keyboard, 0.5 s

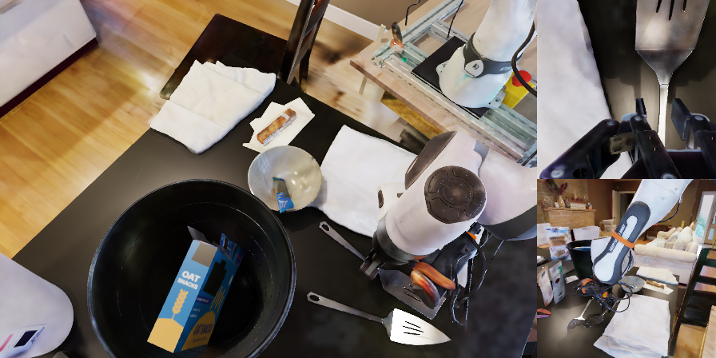R 220 710 179, 1 100 3, -68 3 -73, 30. Camera 737, 0 89 46, 100 0 0

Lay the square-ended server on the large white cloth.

> f9 x1
